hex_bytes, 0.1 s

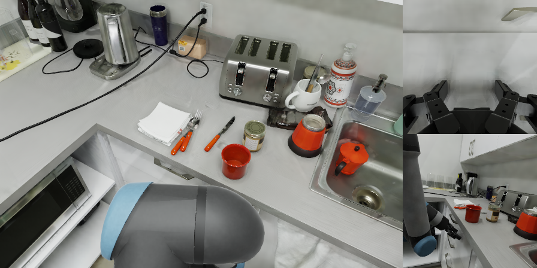R 38 871 521, 38 62 68, -87 0 49, 70. Camera 754, 1 73 68, 100 -1 0

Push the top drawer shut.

7FE8018068008008002D7
